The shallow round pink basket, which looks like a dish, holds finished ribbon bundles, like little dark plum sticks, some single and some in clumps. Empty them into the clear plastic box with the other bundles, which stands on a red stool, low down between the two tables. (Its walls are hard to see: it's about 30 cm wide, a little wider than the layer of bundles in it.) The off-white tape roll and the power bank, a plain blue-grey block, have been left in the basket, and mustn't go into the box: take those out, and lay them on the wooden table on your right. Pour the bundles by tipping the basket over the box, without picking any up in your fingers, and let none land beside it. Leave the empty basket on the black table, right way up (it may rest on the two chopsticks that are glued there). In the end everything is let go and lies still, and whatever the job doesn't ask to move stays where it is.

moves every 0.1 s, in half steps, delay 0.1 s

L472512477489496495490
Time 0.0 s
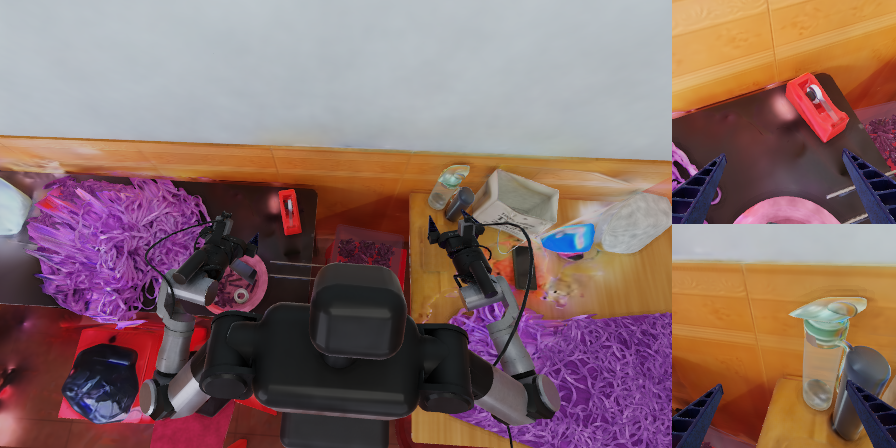C571 R586782355481528594598501519104e610744225 L428780343527558576593503464103e400753227

L441522451481492488490
L405536429466486481478
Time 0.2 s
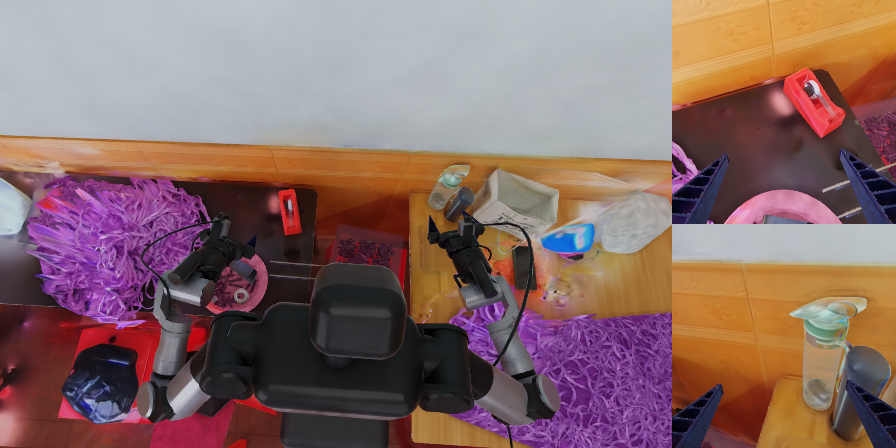C571 R586782355481528594598501519104e610744225 L424782338529562573594496466094e398750225

L389542414455482474483
L381542413449480473476
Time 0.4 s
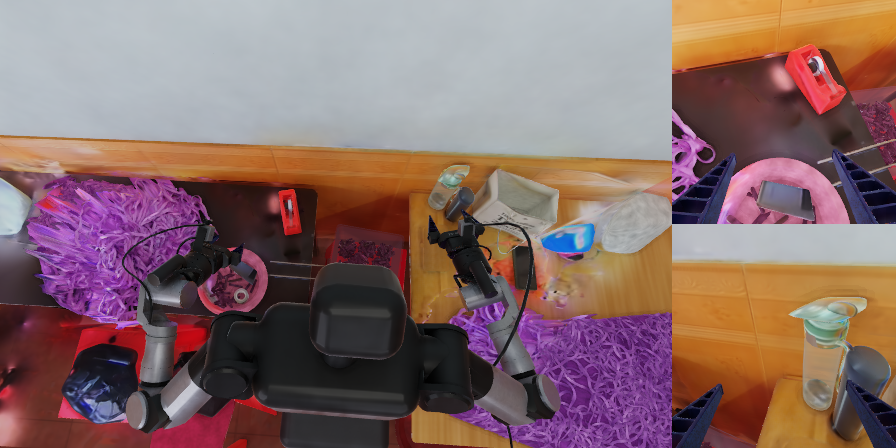C571 R586782355481528594598501519104e610744225 L413786329533570563594481473079e395744222

L383542413445478471483
L385540415445478469476
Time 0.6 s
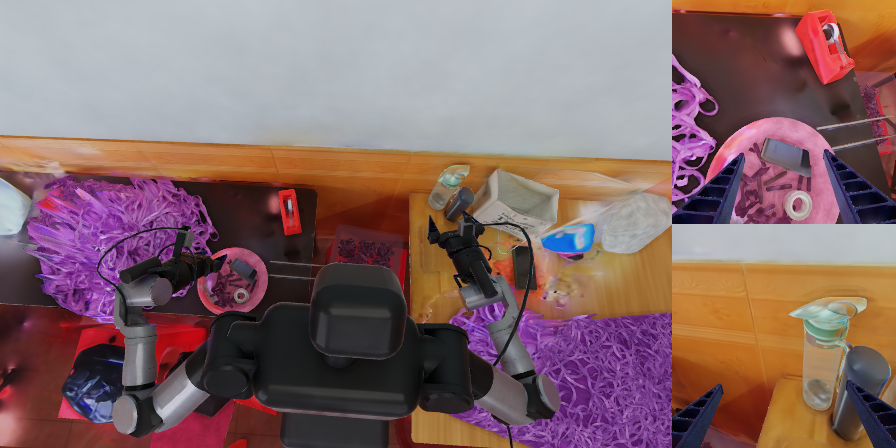C571 R586782355481528594598501519104e610744225 L402790320537578550593466484063e391738223

L389540414447478469483
L392546416449478471485
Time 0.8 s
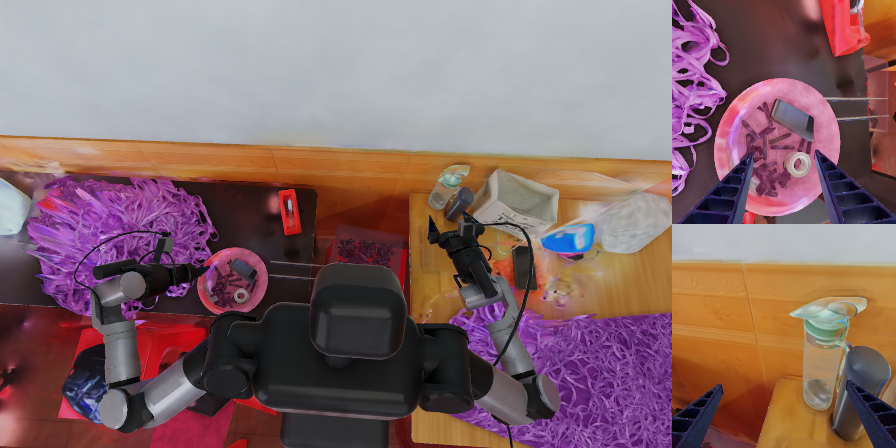C571 R586782355481528594598501519104e610744225 L391794310543582537589454499048e386733228

L395554414451478471492
L442576441462482478500
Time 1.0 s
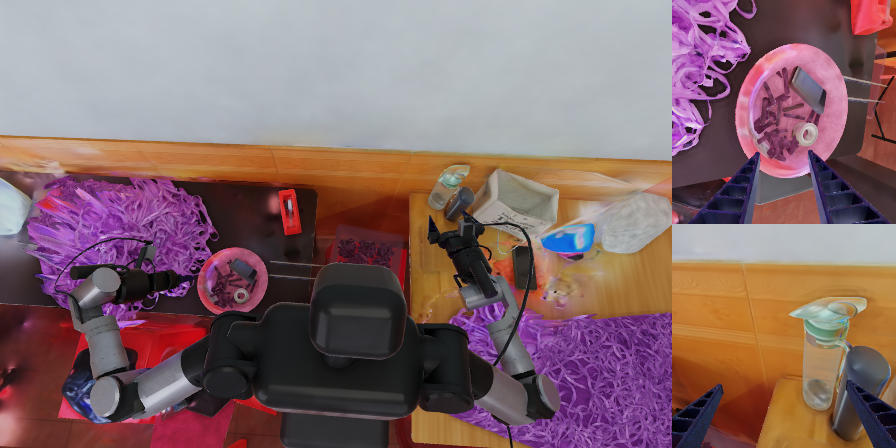C571 R586782355481528594598501519104e610744225 L380800301550583525583446514041e383732234

L489596471472486485500
L519576492485494491500
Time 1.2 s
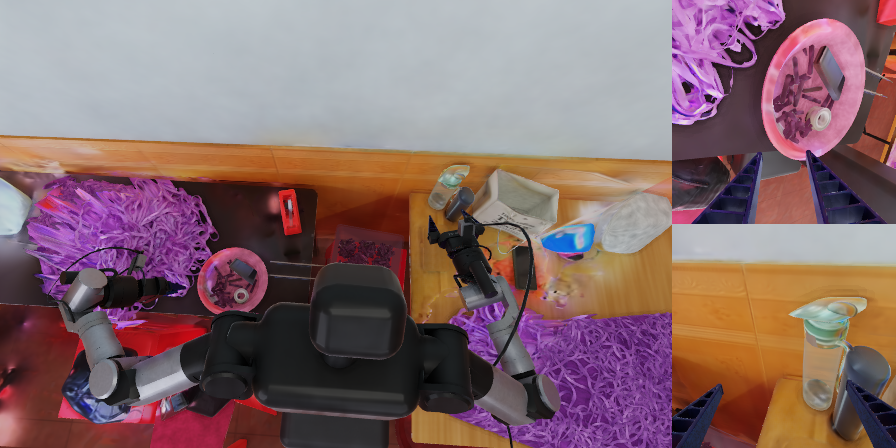C571 R586782355481528594598501519104e610744225 L378810297553582519579443524040e382734240

L525550506496498496500
L515522507
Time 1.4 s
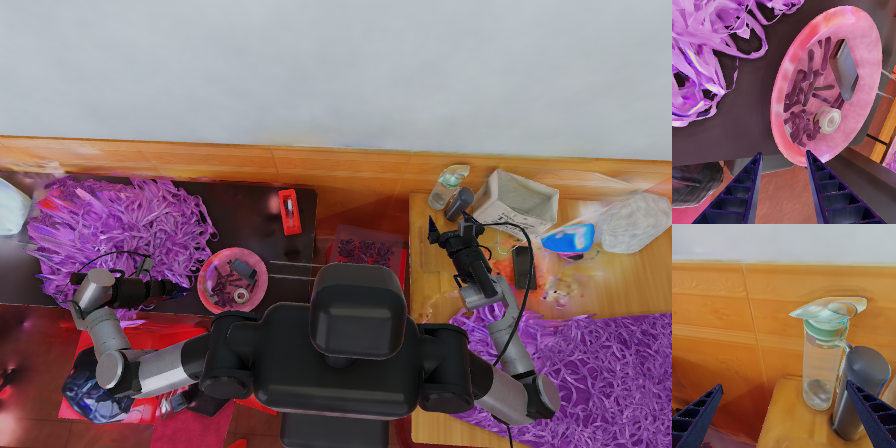C571 R586782355481528594598501519104e610744225 L381815298554582518578443526040e383736243

L506506501e498494502
Le496490500
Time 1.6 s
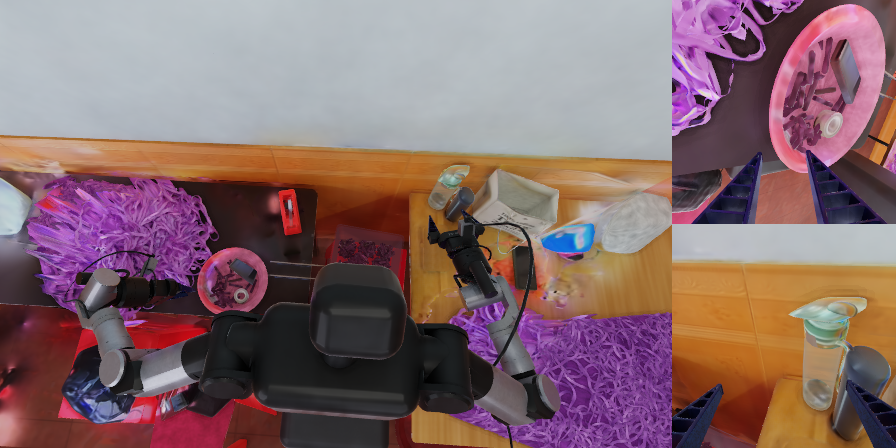C571 R586782355481528594598501519104e610744225 L382816299555582519578442525040e383737243

L500502496
hold
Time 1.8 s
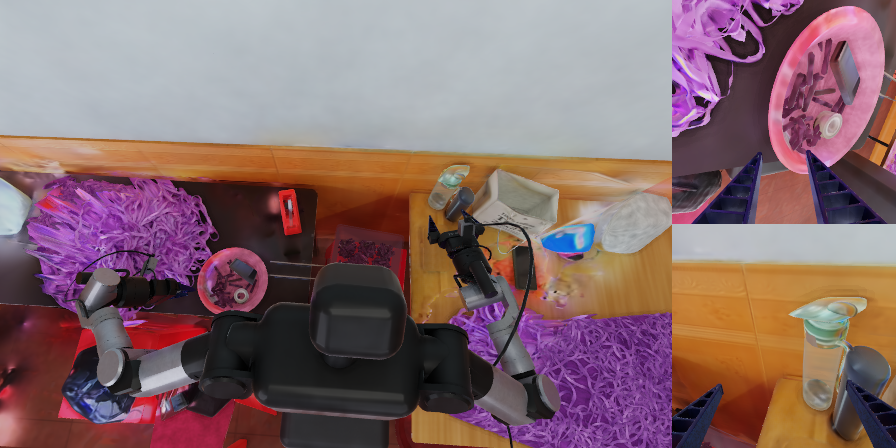C571 R586782355481528594598501519104e610744225 L382816298555582518578442525040e383736243

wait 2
L513526505
L527550511
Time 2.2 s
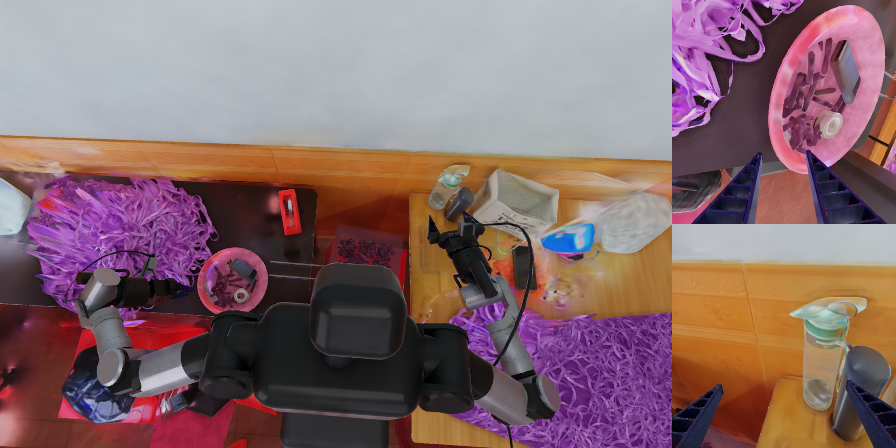C571 R586782355481528594598501519104e610744225 L382818298554582518578443525040e383737243

L533554513
L531548513
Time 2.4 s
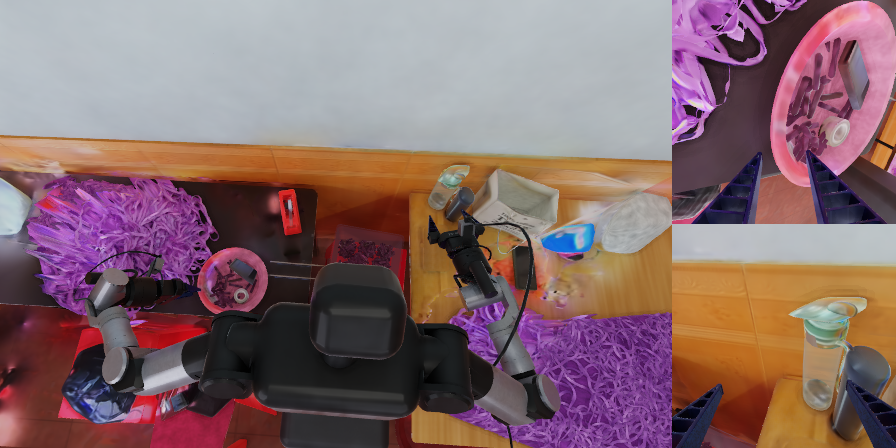C571 R586782355481528594598501519104e610744225 L386824300554582518578443525040e385740244

L523534510
L519524508
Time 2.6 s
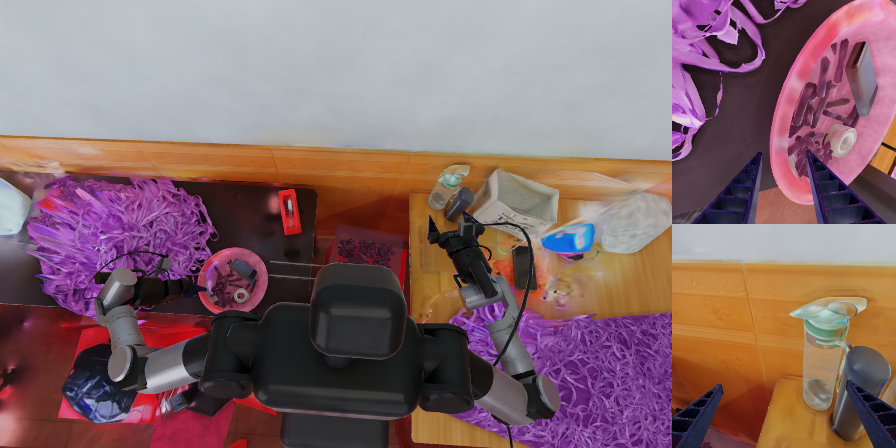C571 R586782355481528594598501519104e610744225 L389828301555582518578442525040e386743245

L509512505500500500460
L504504502500500500460
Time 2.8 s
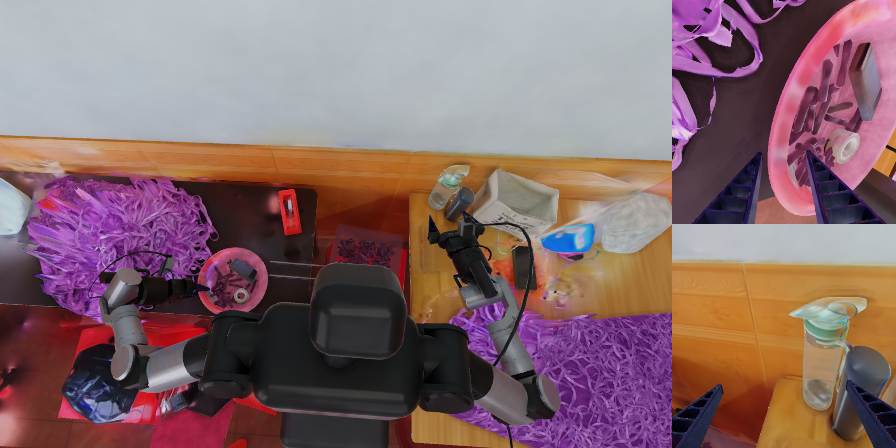C571 R586782355481528594598501519104e610744225 L390829301555582518578442525025e386743245

L498500502500500500475
L500500502500500500495
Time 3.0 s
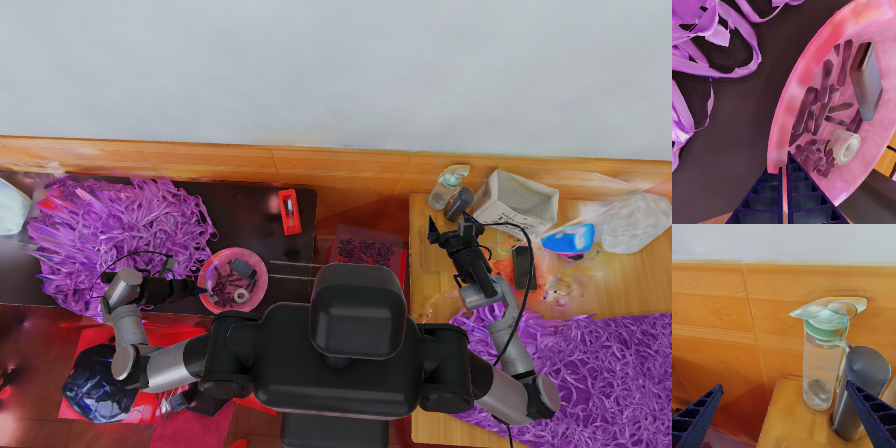C571 R586782355481528594598501519104e610744225 L390829301555582518578442525004e386744245

hold
hold
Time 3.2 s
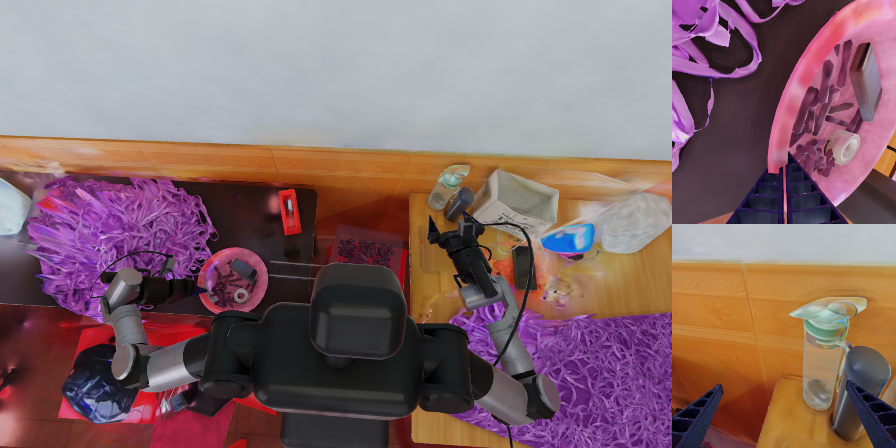C571 R586782355481528594598501519104e610744225 L390829301555582518578442525004e386743245

hold
L500484500
L500468500
L500456500
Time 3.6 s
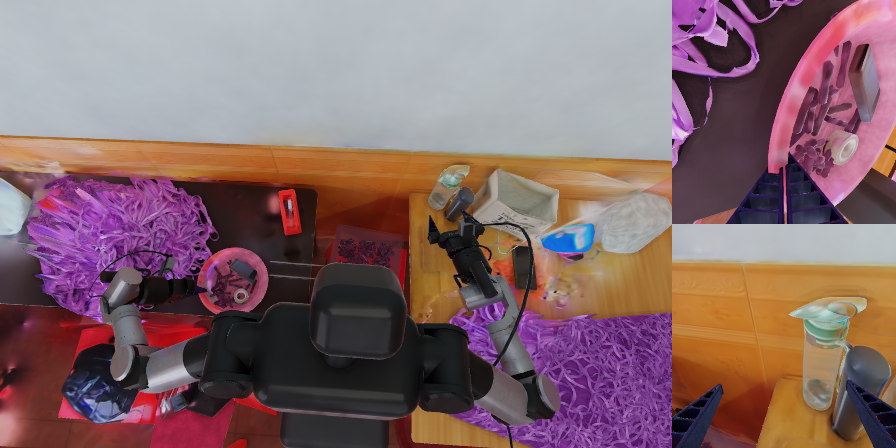C571 R586782355481528594598501519104e610744225 L389827301554582518578443526004e386742244

L500452502
L500470502
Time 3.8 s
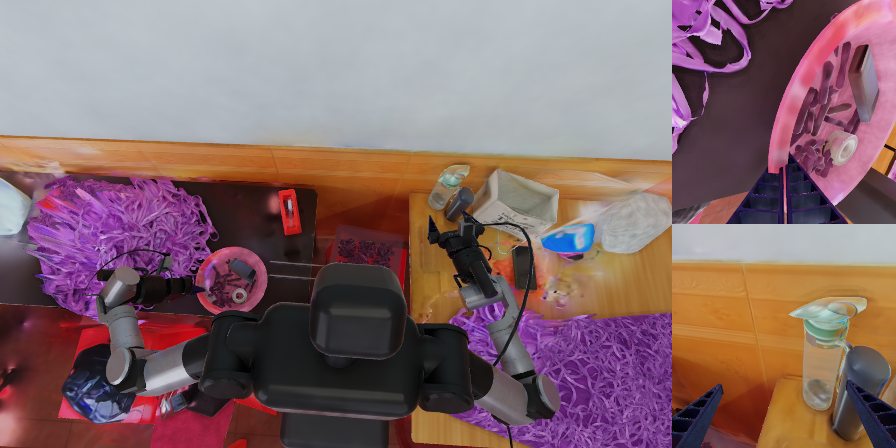C571 R586782355481528594598501519104e610744225 L389822301554582518578443525004e385740242

L502488502
L504496500
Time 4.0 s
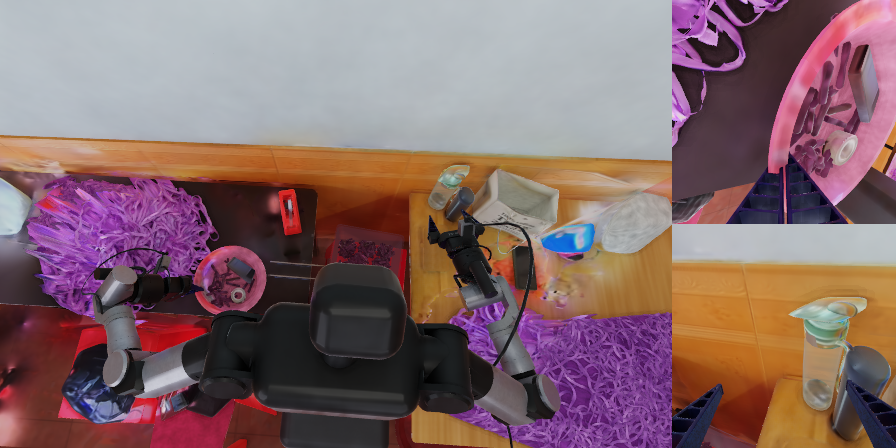C571 R586782355481528594598501519104e610744225 L389821301554582518578443525004e385739242

L502496502
L502496502
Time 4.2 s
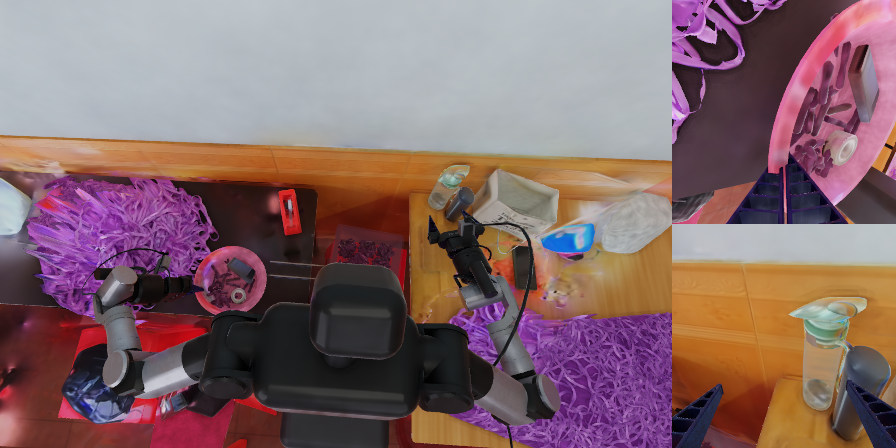C571 R586782355481528594598501519104e610744225 L389821301554582518578443525004e385739242

L502496504
hold
hold
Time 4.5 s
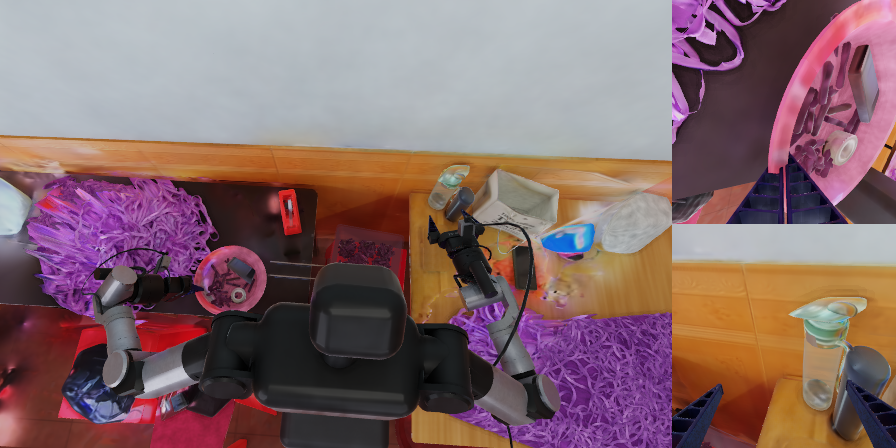C571 R586782355481528594598501519104e610743226 L390821301554582518578443525004e385739241

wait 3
R490506499492494497500 L524496502
R478512498485488491500 L548494501
R462516498477482486489 L586492500500500500496
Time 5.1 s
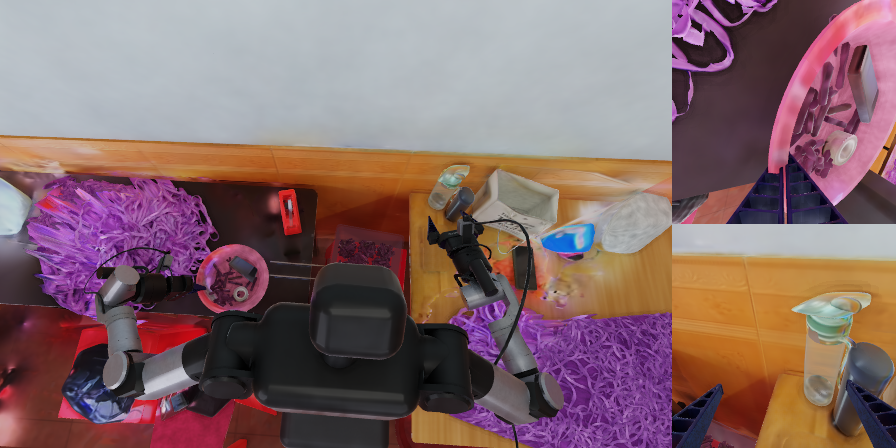C571 R585783355478534591597499523104e613740228 L395820302555582518578442526004e385739239

R453524494470478485489 L613490503
R449520495468474483487 L627488506
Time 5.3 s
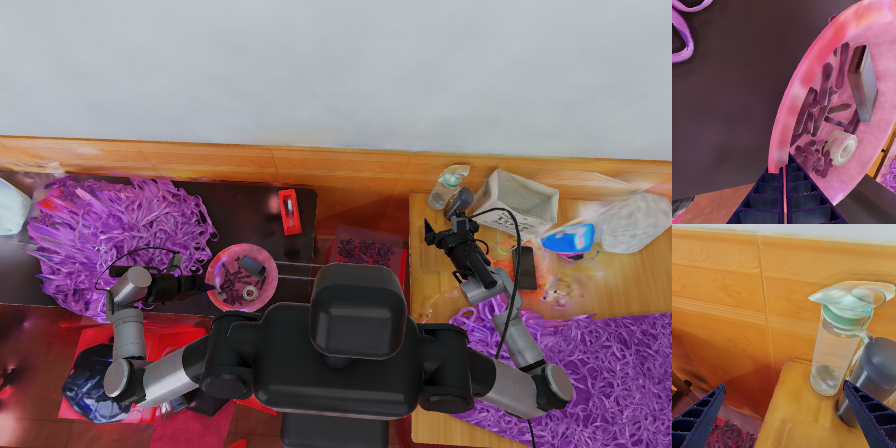C571 R580786354474546585595497531094e617735235 L406819303554582519577443527004e387740234

R449524493466474481493 L627492508500502500496
R449522495468474481489 L630494514
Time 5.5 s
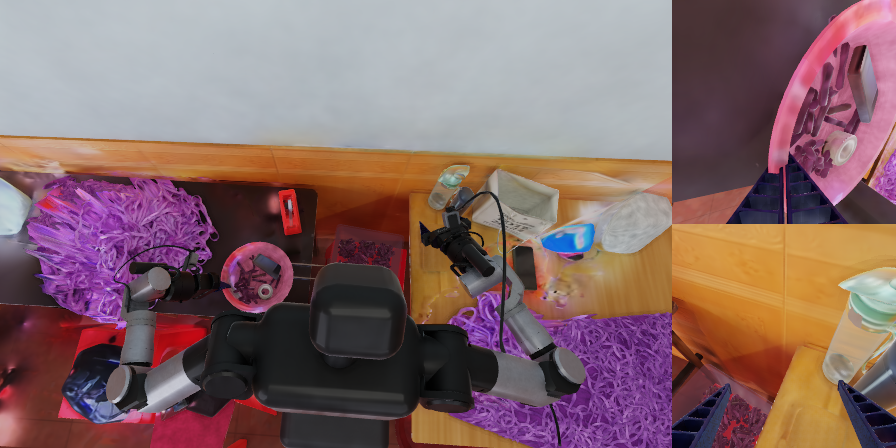C571 R575789354470558575591496540087e621729243 L419818304554582519577443528004e388741232

R451524495466474481492 L630496518
R456524498466474481489 L631496526504502498496
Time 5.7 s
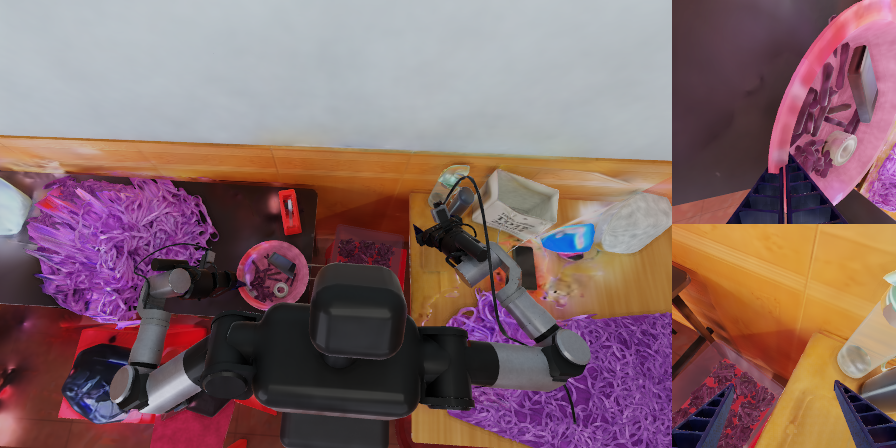C571 R569792352467570564587496549080e621726253 L431818305554582518577443528004e390744233

R454522500468474483493 L631498530
R452522499468476483489 L632500532
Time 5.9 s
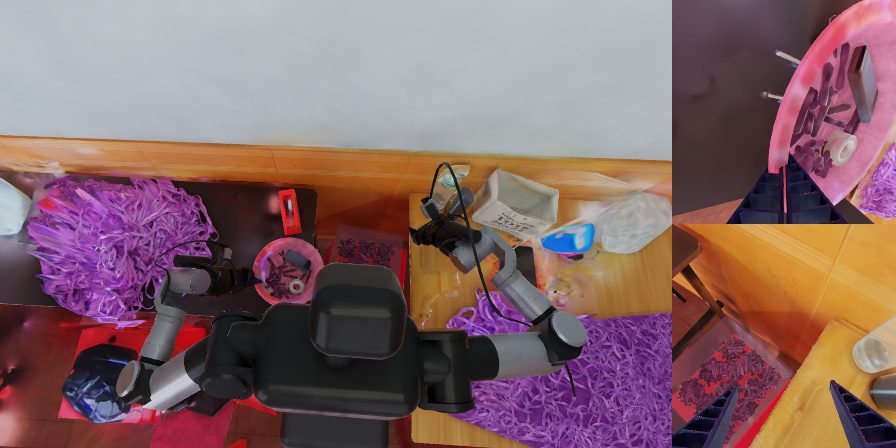C571 R565795352466579551581497558074e619726263 L444818308554582519577443529004e392748236

R454522498468476481492 L630500536502502498496
R452522499468474483489 L630498536
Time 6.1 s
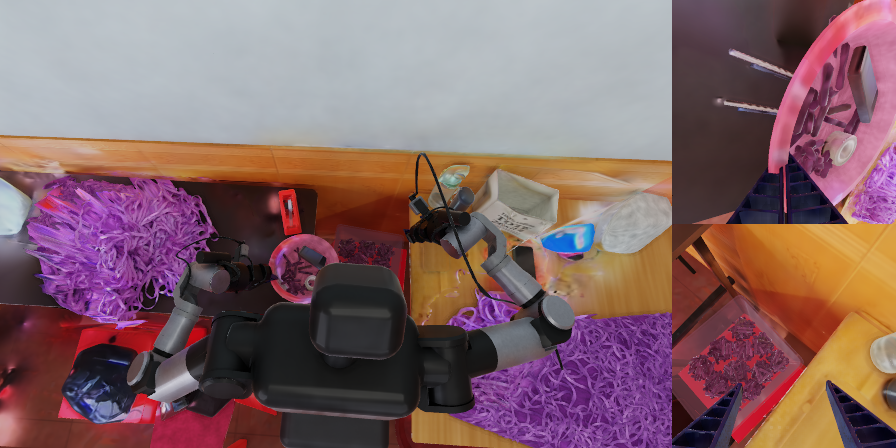C571 R560797351468587538575499566067e615728273 L457819312553582519577443529004e395754241

R454522498468476483493 L630498536504500498496
R456522498466476481500 L632500534e572564559
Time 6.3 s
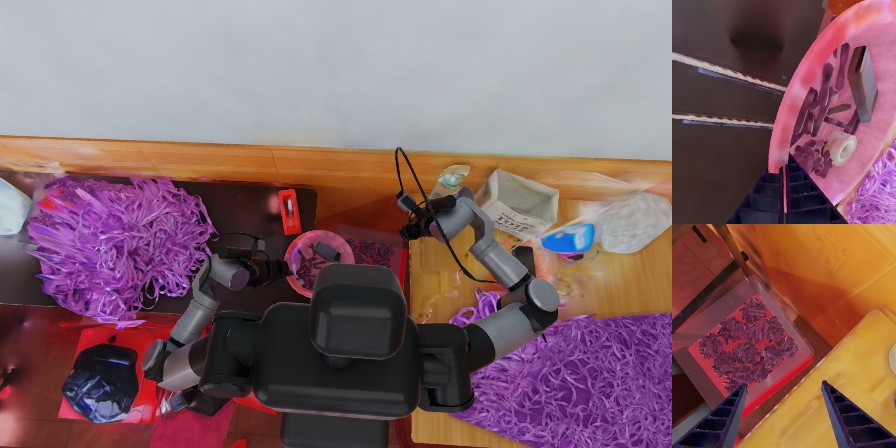C571 R555800350471593524569503572061e609730283 L470819316553582520577443530004e401760247

R453522496466476481500 L632500534
R455522496468478483500 L628500536
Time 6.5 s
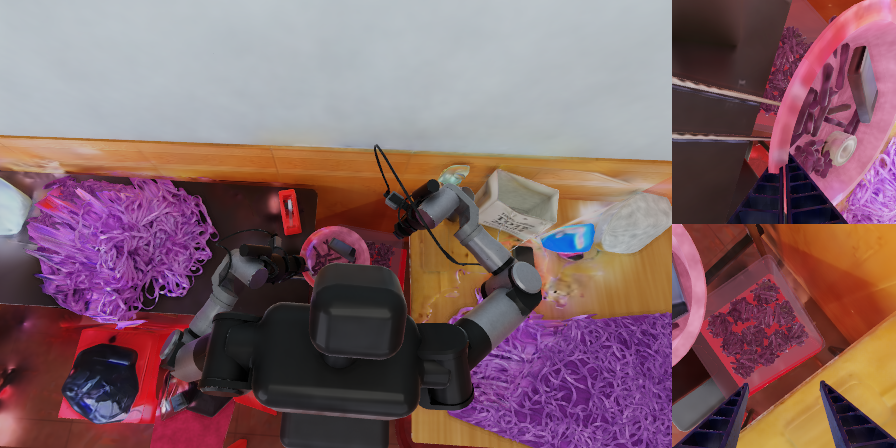C571 R549802350476597509562508578061e600731293 L483819319554582520576443530004e409766254

R459522496468478483500 L626502536
R468518497475482486500 L609502530502500498496
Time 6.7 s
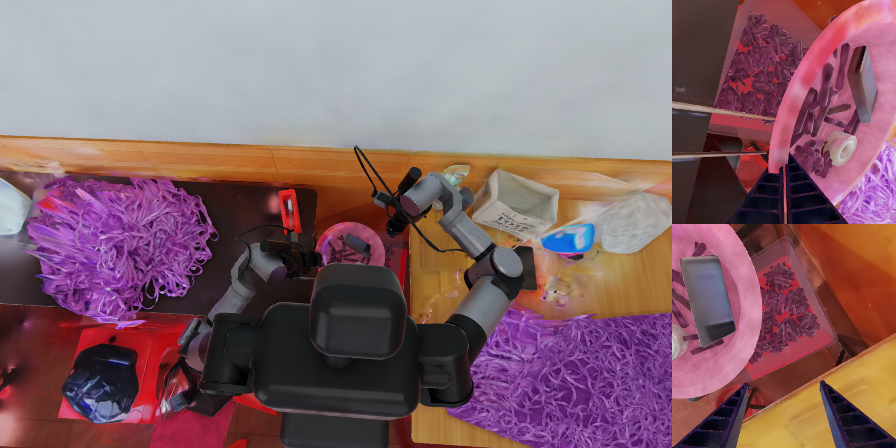C571 R545805349482598496556514582061e591731300 L496820323554582520576443529004e417771260

R476514498481488490500 L593500523
R486510499485492491500 L564502516
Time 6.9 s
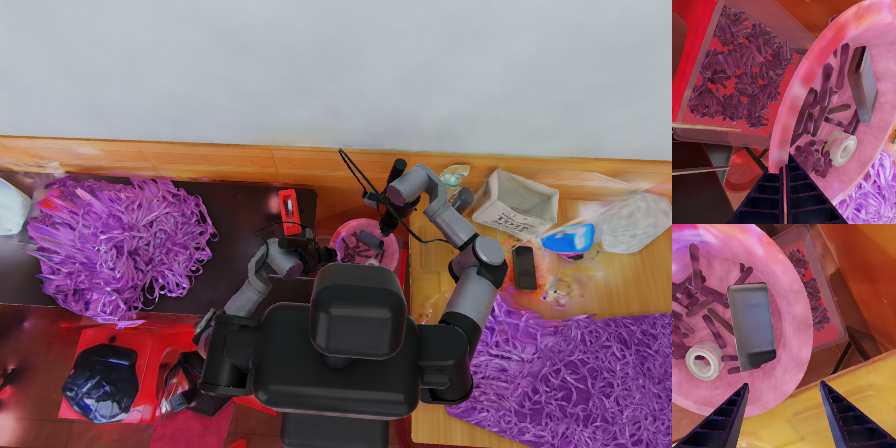C571 R542806349486598488552518584061e583731305 L505820326554582521576442530004e424773265

R486506499489494493500e456482524 L547500512
R494504499494496497500e479484514 L523502508
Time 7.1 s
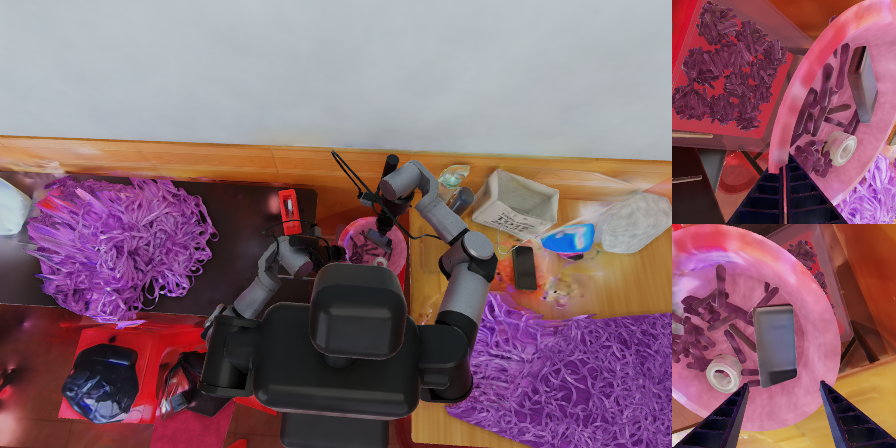C571 R540807348488598483550520584061e578730307 L510820327554581521576442530004e428773267

L510498503
L502498504
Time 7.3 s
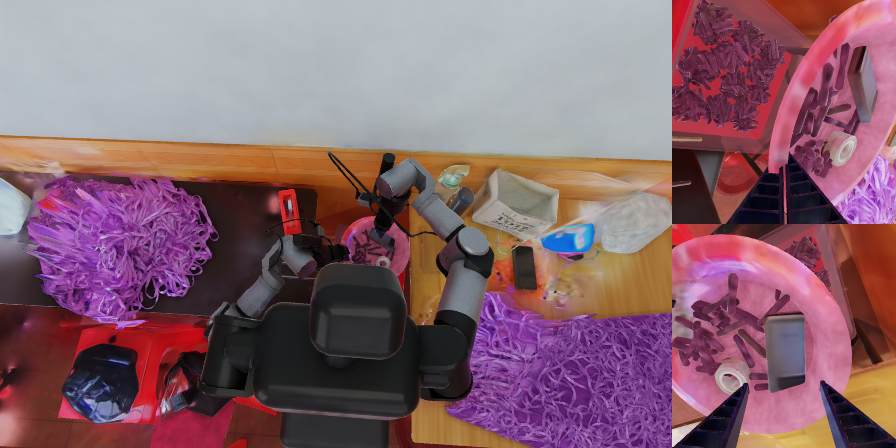C571 R541807348489598482550521584061e577729308 L511820327554581521576442530004e429774268

L502498504
hold
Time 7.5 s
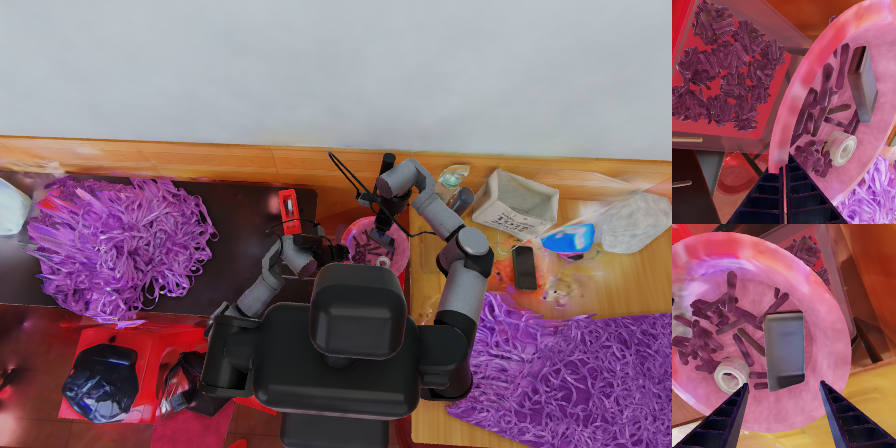C571 R540807348489598482550521584061e577729308 L511820327554581521576442530004e429774268

hold
hold
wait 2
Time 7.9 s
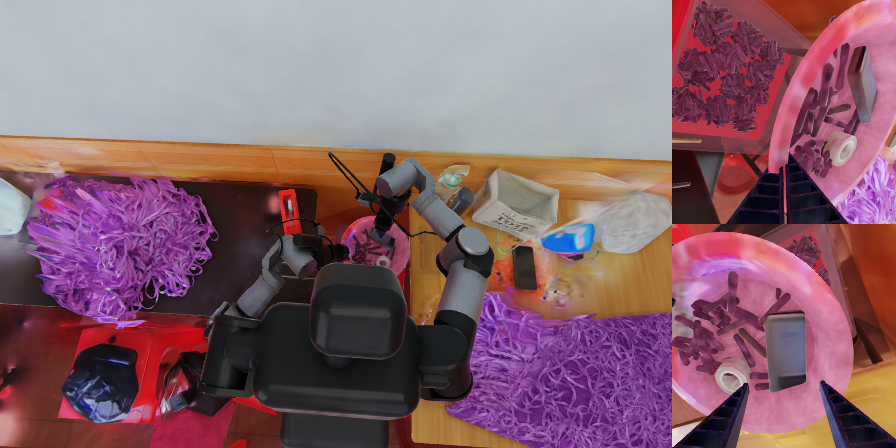C571 R540807348489598482550521584061e577729308 L511820327554581521576442529004e429774268

hold
R501526494502502502500
R503554486504502504500
R504562480
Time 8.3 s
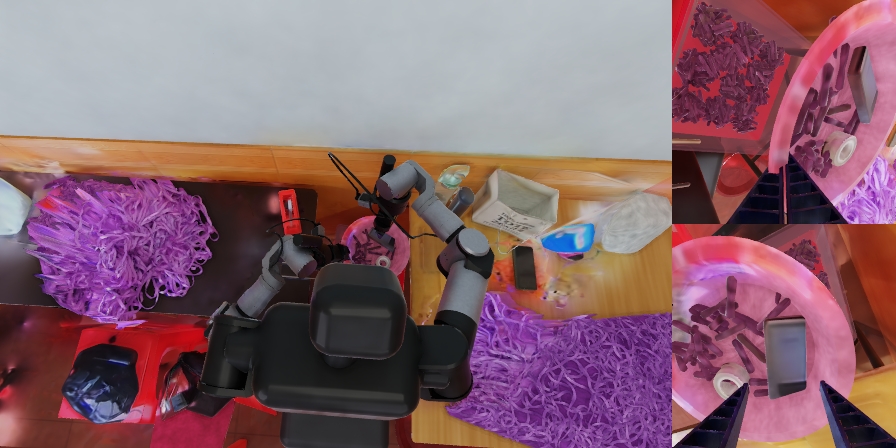C571 R540813347487598484550520584061e578731307 L511820327554581521576442529004e429774268

R498556484
R495542492500500502492
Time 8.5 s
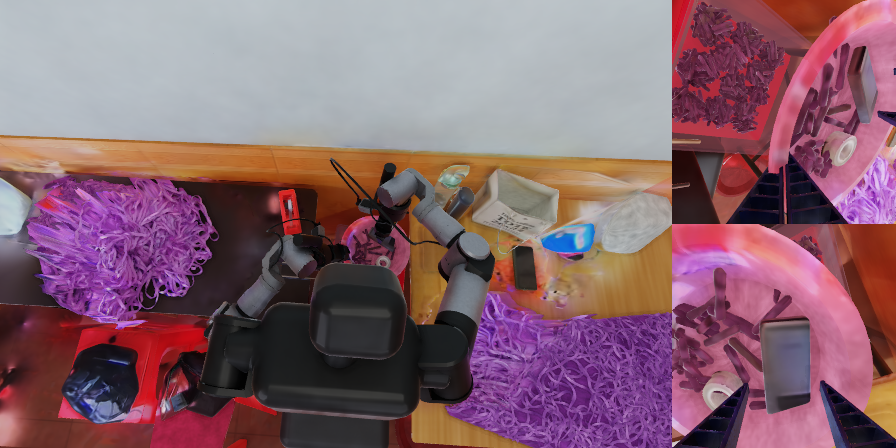C571 R540818346487598485550520584061e579734306 L511820327554581521576442529004e429774268

R501532494500500500492
R504516498500500498460
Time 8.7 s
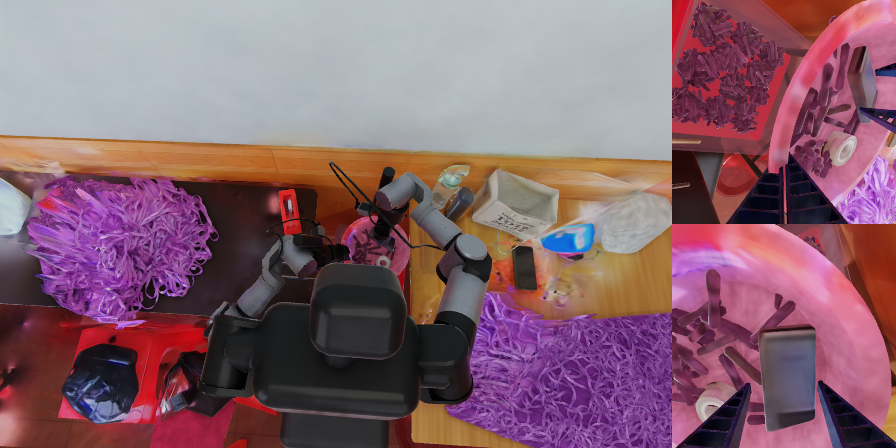C571 R540821346487598485550520584054e578736305 L511820327554581521576442529004e429774268

R502506498500500500460
R502500500500500500460
